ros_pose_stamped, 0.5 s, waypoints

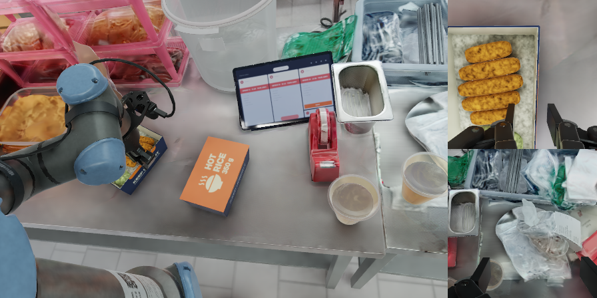R 367 -376 421, 49 -2 -87, -1 -100 2, 87. L 376 358 58, 6 14 -99, -43 -89 -15, 34. Camera 44 -42 689, 49 25 -84, 13 -97 -21
right_pose: {position: {x: 0.3673, y: -0.3760, z: 0.4210}, orientation: {x: 0.968, y: 0.000, z: 0.252, w: 0.011}}
right_gripper: {position: 0.0875}
left_pose: {position: {x: 0.3764, y: 0.3581, z: 0.0580}, orientation: {x: -0.972, y: 0.224, z: -0.015, w: 0.074}}
left_gripper: {position: 0.0340}

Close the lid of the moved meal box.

left_pose: {position: {x: 0.3774, y: 0.3577, z: 0.2165}, orientation: {x: -0.972, y: 0.223, z: -0.016, w: 0.075}}
left_gripper: {position: 0.0344}
